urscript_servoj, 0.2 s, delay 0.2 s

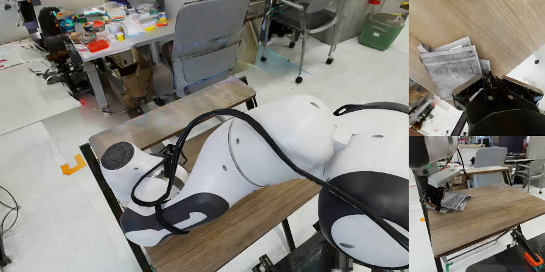R joints 25 55 8 -83 -20 139 -1, 624 363 24, 8 -7 -99, -70 70 -11, 9. Camera 219 407 775, 59 -35 -73, -50 -86 0
servoj([0.4397, 0.9662, 0.1331, -1.4399, -0.3421, 2.4173, -0.0156])
rq_move(228)

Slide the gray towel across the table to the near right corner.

servoj([0.4628, 0.8007, 0.1404, -1.7490, -0.3460, 2.5381, 0.0666])
rq_move(255)
